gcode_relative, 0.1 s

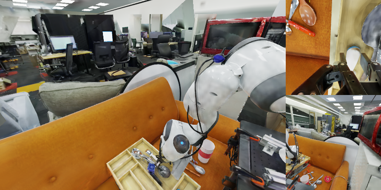R 530 189 195, 36 -19 -91, 13 98 -15, 31. Camera 335 585 903, 54 -68 -49, -79 -61 -3

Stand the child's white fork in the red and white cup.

G91 G1 X0.0 Y0.0 Z0.0 A0.0 B0.0 C0.0 S30.9
